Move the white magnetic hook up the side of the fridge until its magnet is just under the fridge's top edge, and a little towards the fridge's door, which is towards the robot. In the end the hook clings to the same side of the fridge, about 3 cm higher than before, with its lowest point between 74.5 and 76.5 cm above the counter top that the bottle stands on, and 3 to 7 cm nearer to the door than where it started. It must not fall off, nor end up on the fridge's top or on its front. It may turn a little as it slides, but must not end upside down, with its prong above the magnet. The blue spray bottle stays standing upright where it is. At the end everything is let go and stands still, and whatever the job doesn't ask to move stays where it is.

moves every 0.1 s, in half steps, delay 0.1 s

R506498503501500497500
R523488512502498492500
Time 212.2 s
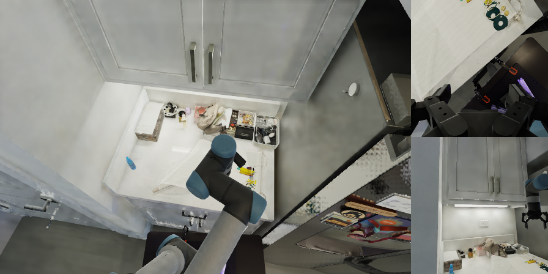C558 R513717330500600499563499422085

R549474530505496481500
R580456549510494469500
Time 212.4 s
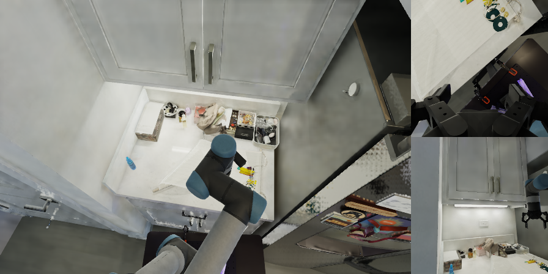C558 R515717330502600499563498422085

R613432570514492455500
R643406587518492442500
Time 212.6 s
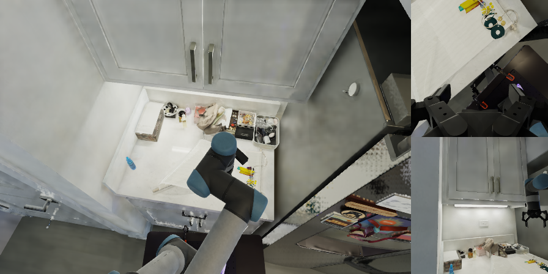C558 R520714334509600502564496423085

R668376603520492429500
R686346613523494418500
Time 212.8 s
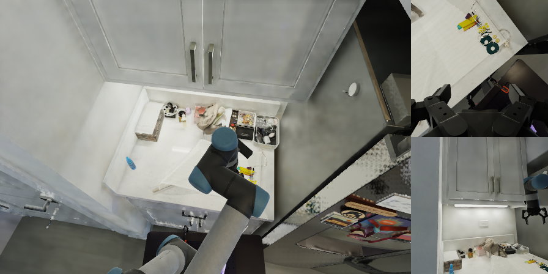C558 R529708339521597506564490424085

R646372588516498436500
R650350590521500431500
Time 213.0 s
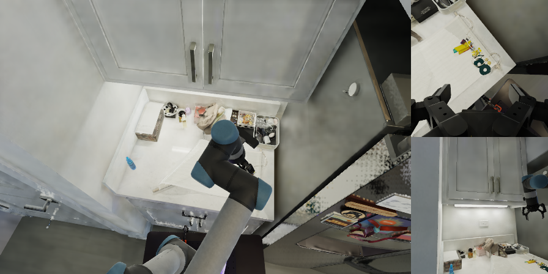C558 R540699346537592511563483424085

R653324588522506425500
R661290590528512415500
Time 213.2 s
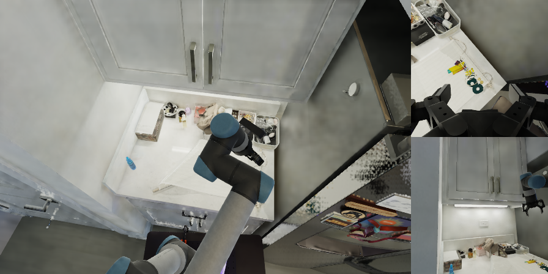C558 R549690351550586514560478423085

R627326571522510433500
R622306562526516428500
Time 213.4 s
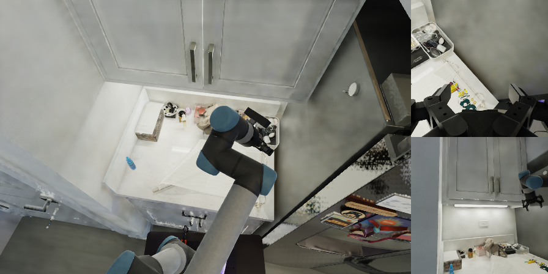C558 R559678357564575518554472420085

R615292550528522427500
R610270537533530420500
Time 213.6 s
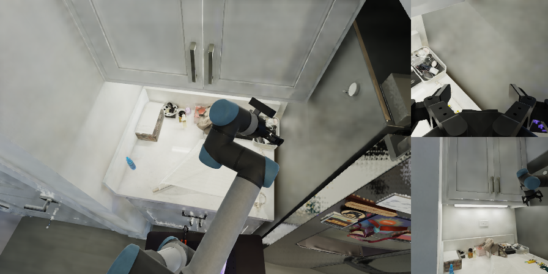C558 R566666360575564519547470417085

R599260520537538419500
R581264500541544422500
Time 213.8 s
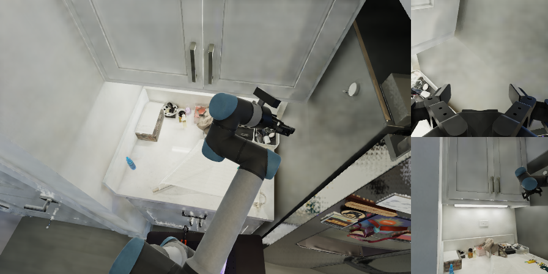C558 R573652362586548518537468412085

R558284481542548428500
R538310465544550436500
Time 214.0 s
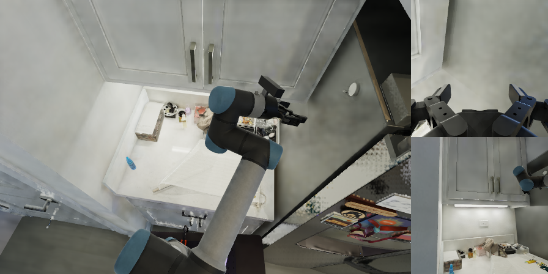C558 R578637362594532513523471407085

R519342452542550444500
R505376444541546454500
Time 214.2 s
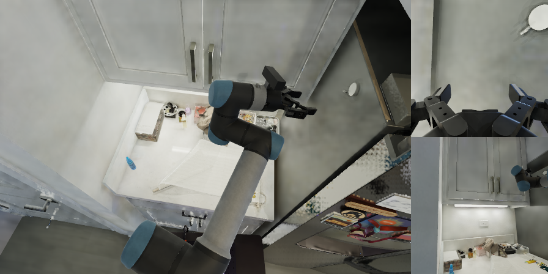C558 R580625360598518506510478403085

R495406443538542462500
R489434449534536471500
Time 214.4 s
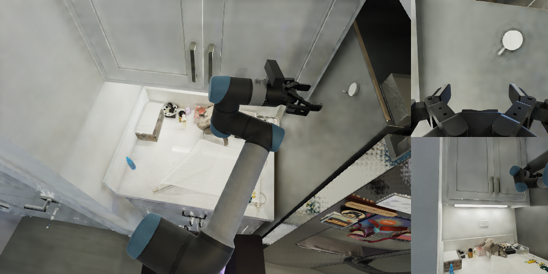C558 R580618357600508497498486401085

R489456456529530479500
R490474469520522486500
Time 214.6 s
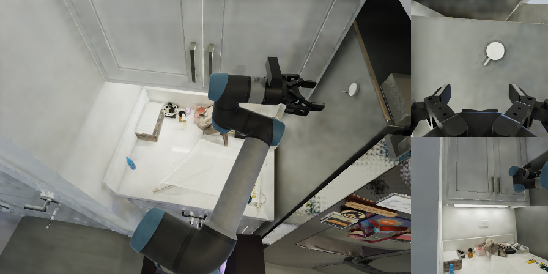C558 R580614353599503490491494401085

R494486481514514492500
R495494491507508496500
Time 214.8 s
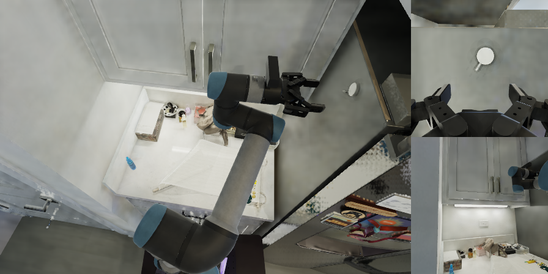C558 R579612351599501486486499401085

hold
hold
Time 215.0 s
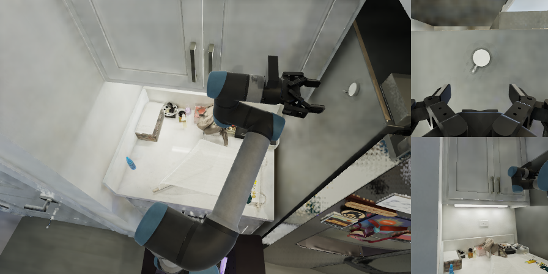C558 R579612351599500485485500401085

hold
R499504503
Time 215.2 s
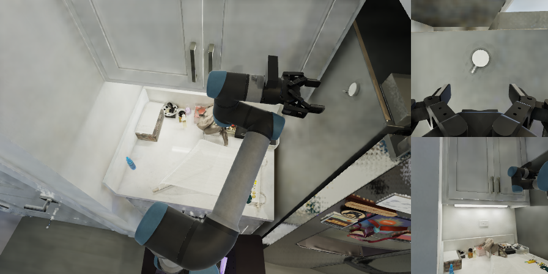C558 R579612351599500484484500401085

hold
hold
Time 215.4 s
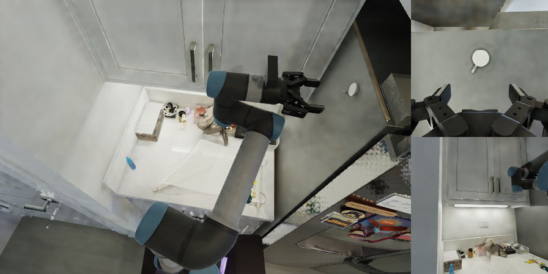C558 R579612351599500484484500401085

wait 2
R511494499500500500465
R520488495500500500465
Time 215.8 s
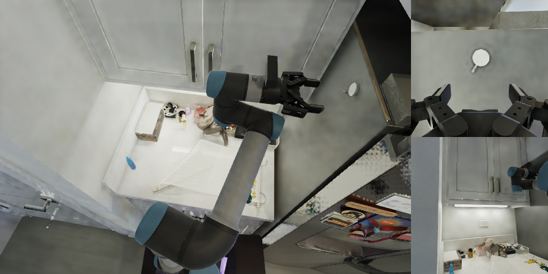C558 R579612351599500484484500401085

R529480495500500500465
R536474491
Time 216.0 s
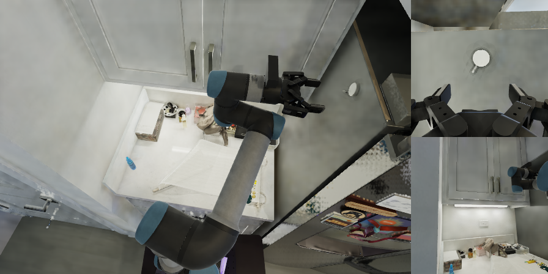C558 R580611351599500484484500401072

R538472490500500500478
R541470491500500500493
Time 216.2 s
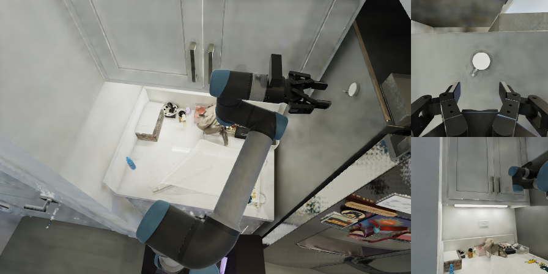C558 R582610350599500484484500401050

R541470491
R542470490
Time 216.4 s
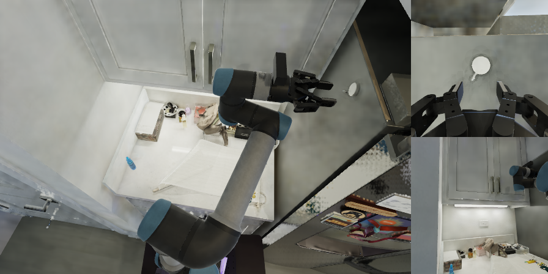C558 R584608350599500484484500401050

R542468490
R536472491
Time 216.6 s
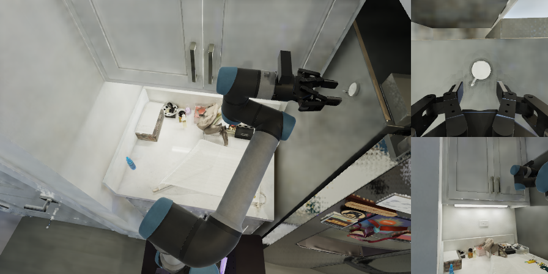C558 R587607349599500484484500401050

R534474490
R534474490
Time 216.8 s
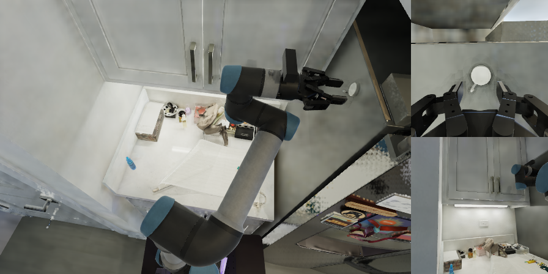C558 R589605349599500484484500401050

R526480492
R519486494
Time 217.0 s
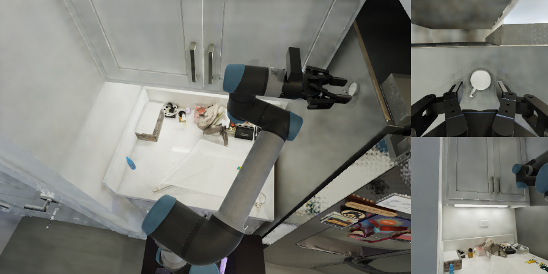C558 R590604349599500484484500401050

R511490496
R507494496
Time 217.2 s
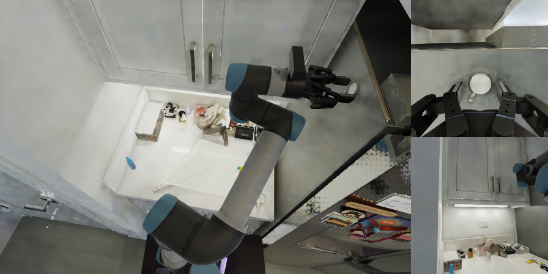C558 R591603348599500484484500401050

R505496497
R503496498
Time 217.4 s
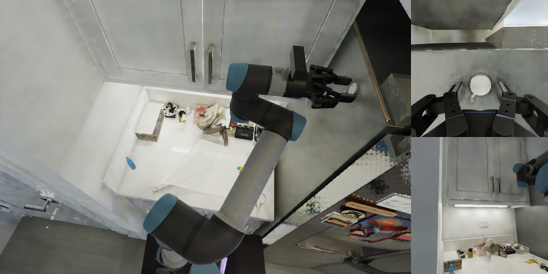C558 R592603348599500484484500401050

R503496498
R502498499
hold
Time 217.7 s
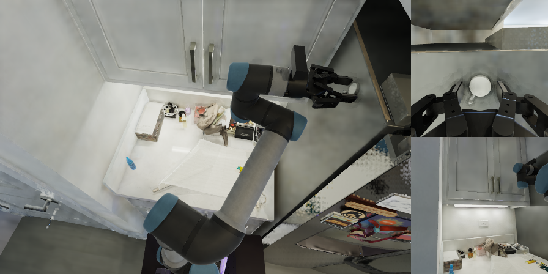C558 R592603348599500484484500401050

hold
hold
R498500501500500500460
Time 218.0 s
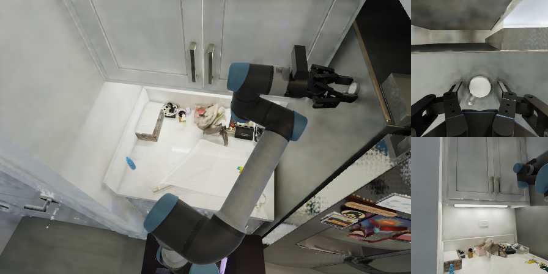C558 R592603348599500484484500401050

R498500501500500500460
R498500501500500500460
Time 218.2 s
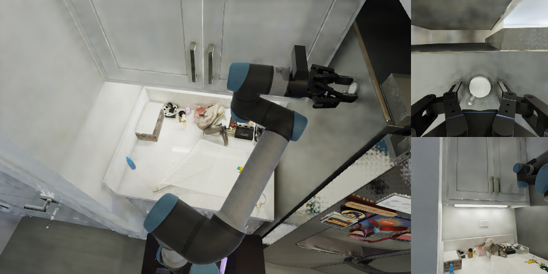C558 R592603348599500484484500401050

R499500498
R499500498500500500463
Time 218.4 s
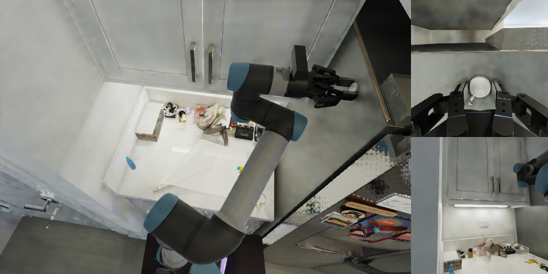C558 R592603348599500484484500401030

R499500498500500500470
R499500498500500500470
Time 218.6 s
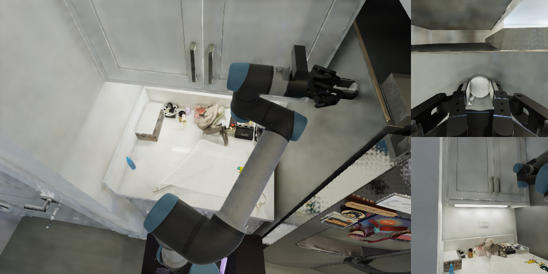C558 R592603348599500484484500401030

R499500498500500500470
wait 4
R498494492
R495490487
R494484478
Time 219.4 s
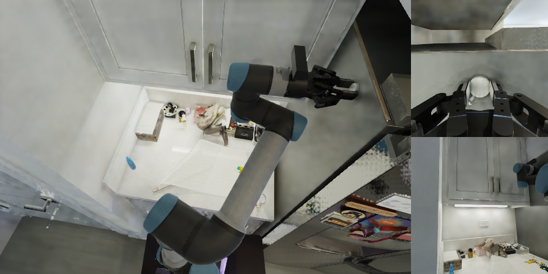C558 R592602348599500484484500401030

R492478470
R493476467
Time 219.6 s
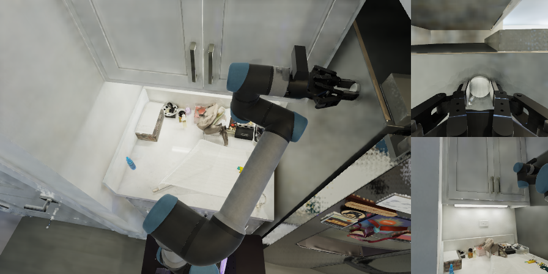C558 R592601346599500484484500401030

R494472464
R493472463
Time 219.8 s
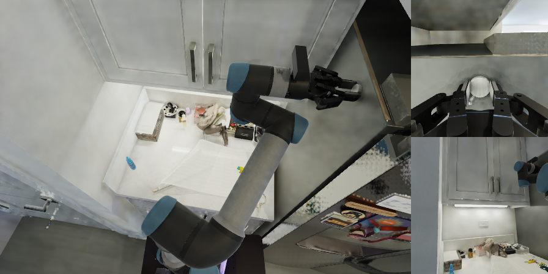C558 R591600344599500484484500401030

R495470462
R494476469
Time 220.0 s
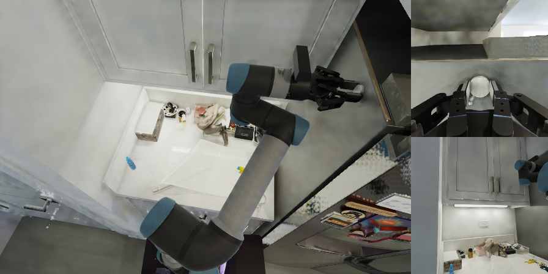C558 R591598342599500484484500401030

R495476466
R495476466
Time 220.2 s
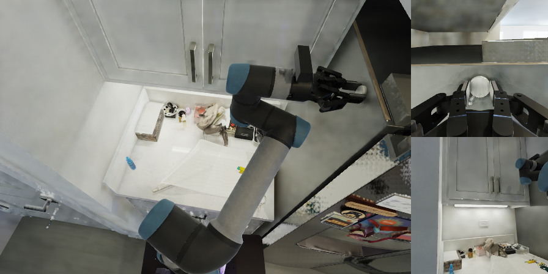C558 R590597340599500484484500401030

R496480472
R497484479
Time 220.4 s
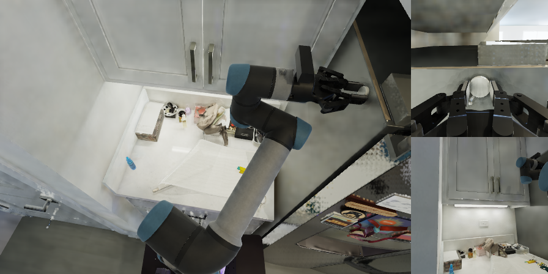C558 R590596338599500484484500401030

R497486483
R499492489
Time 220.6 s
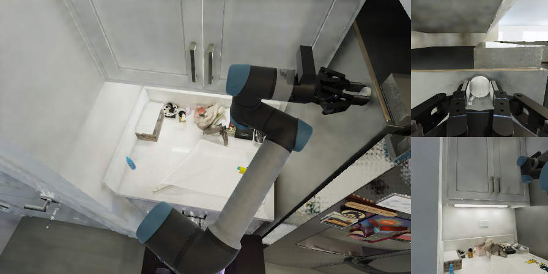C558 R590595336599500484484500401030

R499494494
R498496497
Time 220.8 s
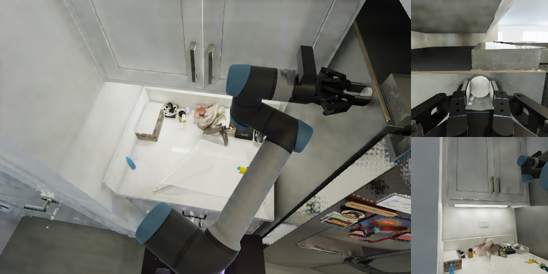C558 R590594336599500484484500401030

hold
hold
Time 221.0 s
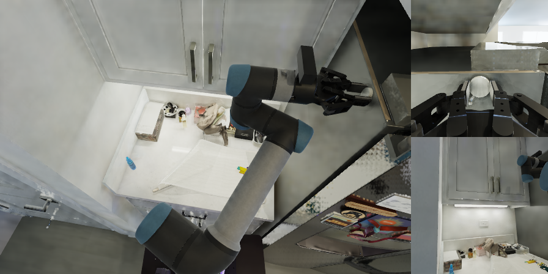C558 R590594336599500484484500401030

hold
R500498500500500500520
R500498500500500500520
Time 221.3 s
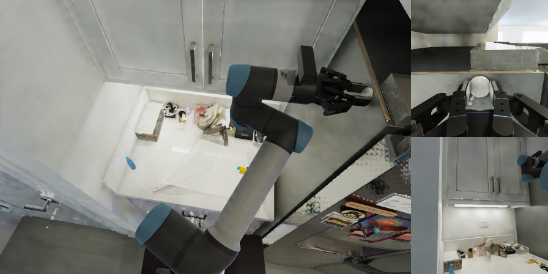C558 R590594336599500484484500401030

R500498500500500500520
R500498500500500500520
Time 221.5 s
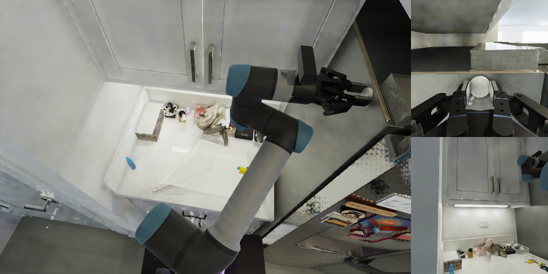C558 R590594336599500484484500401034

R500498500500500500516
hold
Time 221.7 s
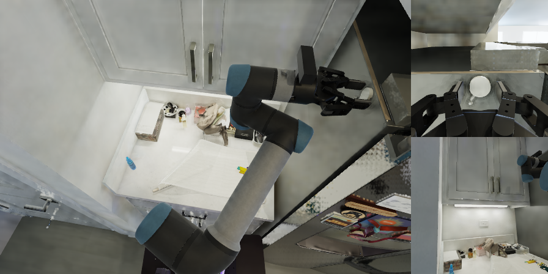C558 R590594336599500484484500401050

hold
hold
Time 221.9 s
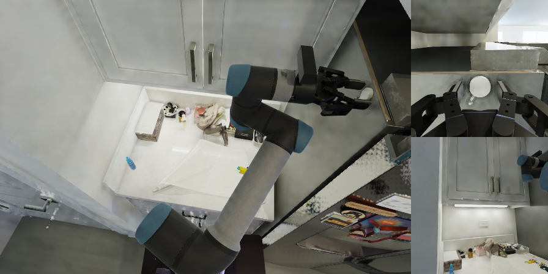C558 R590594335599500484484500401050

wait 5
R490496503
R480490505
R469484506
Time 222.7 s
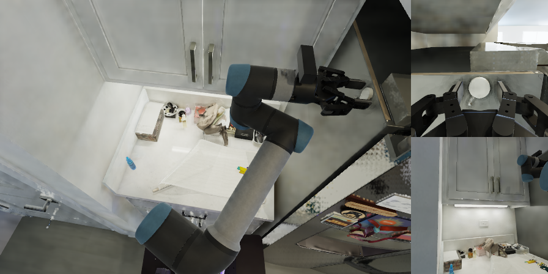C558 R589593336599500484484500401050

R463480507
R467482507
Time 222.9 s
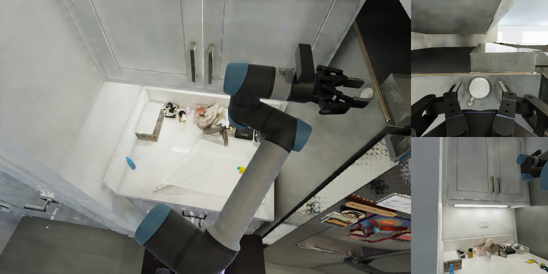C558 R587592336599500484484500401050

R467480507
R465480508
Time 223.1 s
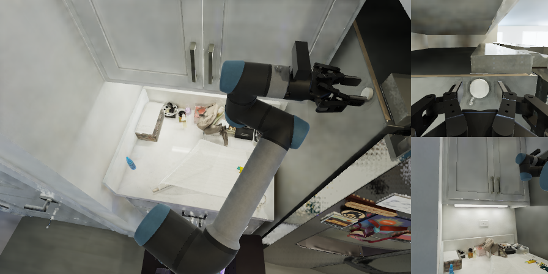C558 R585591336599500484484500401050

R463478507
R461476508
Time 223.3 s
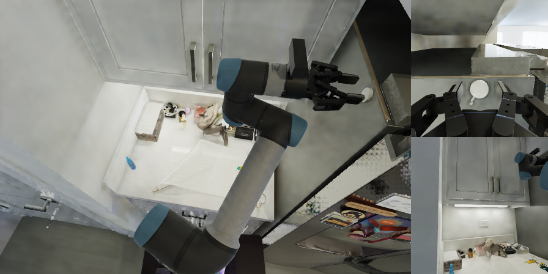C558 R583590336599500484484500401050

R458476507
R458476507
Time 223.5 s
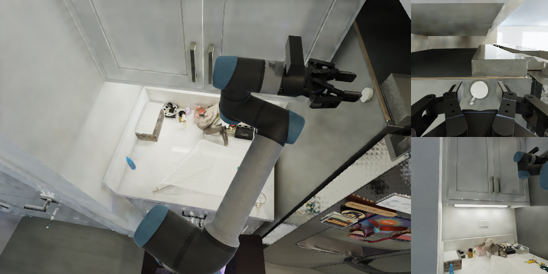C558 R581588337599500484484500401050

R463480507
R473486506
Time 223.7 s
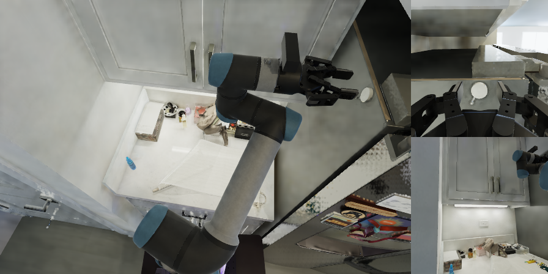C558 R578587337599500484484500401050

R482492505
R491496505
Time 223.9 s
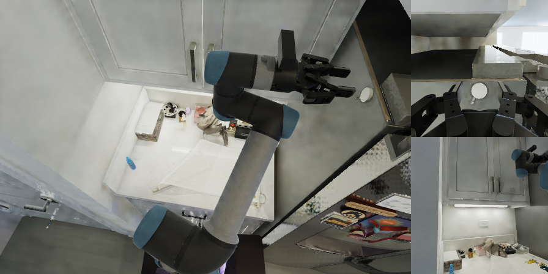C558 R577586337599500484484500401050

R495498503
R499500503
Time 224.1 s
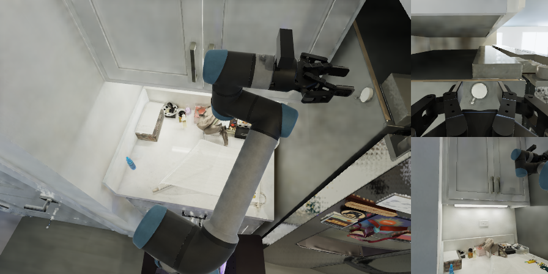C558 R576585338599500484484500401050

hold
hold
